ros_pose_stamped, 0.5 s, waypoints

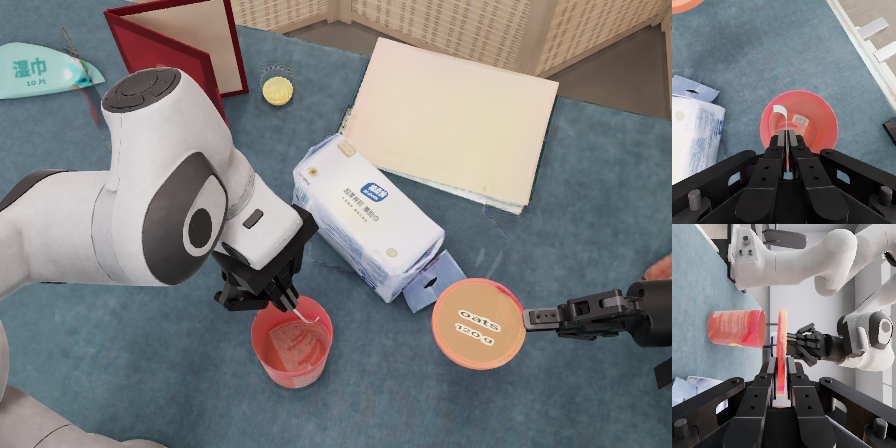R 285 -185 194, -27 96 -6, -1 6 100, 8. L 249 104 190, -19 -35 -92, -89 46 1, 2. Camera 21 -9 1005, 37 9 -92, 22 -97 0
right_pose: {position: {x: 0.2849, y: -0.1852, z: 0.1939}, orientation: {x: 0.097, y: -0.721, z: -0.679, w: 0.095}}
right_gripper: {position: 0.0085}
left_pose: {position: {x: 0.2490, y: 0.1043, z: 0.1900}, orientation: {x: 0.509, y: -0.836, z: 0.104, w: 0.177}}
left_gripper: {position: 0.0020}

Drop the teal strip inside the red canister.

right_pose: {position: {x: 0.2849, y: -0.1852, z: 0.1938}, orientation: {x: 0.099, y: -0.720, z: -0.680, w: 0.097}}
right_gripper: {position: 0.0002}
left_pose: {position: {x: 0.2324, y: 0.1022, z: 0.1844}, orientation: {x: 0.497, y: -0.846, z: 0.100, w: 0.165}}
left_gripper: {position: 0.0002}
